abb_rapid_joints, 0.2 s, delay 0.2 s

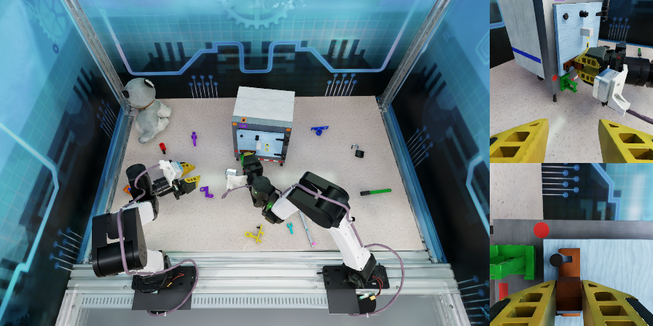R joints 51 128 54 74 38 -92, 399 33 108, 97 23 -1, 1 2 100, 16. L joints 13 82 22 38 70 20, 308 212 149, 51 -85 -14, -85 -52 0, 38. Camera -151 34 984, 51 1 -86, 0 -100 -1
T_ROB_R: MoveAbsJ [51.4,128.1,53.6,74.4,38.4,-91.5], vmax, fine, tool0;
T_ROB_R: g_MoveTo 15.8;
T_ROB_L: MoveAbsJ [12.9,81.7,22.1,37.7,70.0,20.2], vmax, fine, tool0;
T_ROB_L: g_MoveTo 38.1;

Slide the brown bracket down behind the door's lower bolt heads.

T_ROB_R: MoveAbsJ [51.2,129.5,53.0,76.9,37.9,-91.4], vmax, fine, tool0;
T_ROB_R: g_MoveTo 0.0;
